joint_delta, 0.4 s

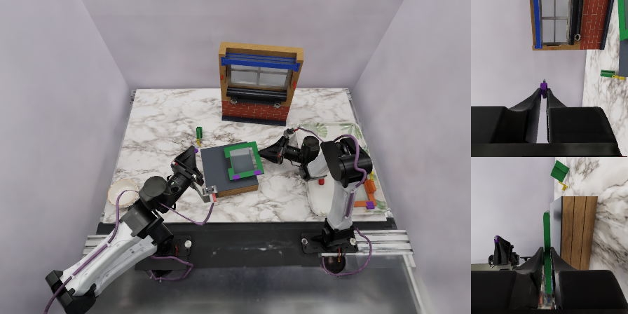R joints 11 117 36 74 -55 80, 339 -72 94, 40 92 -8, 3 -9 -100, 10. L joints -44 24 26 -2 -8 90, 232 170 287, 82 -58 -1, -1 1 -100, 9. Camera -167 47 949, 50 -1 -87, -2 -100 0

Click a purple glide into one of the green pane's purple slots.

R497502506494497497490 L500500500500500500491
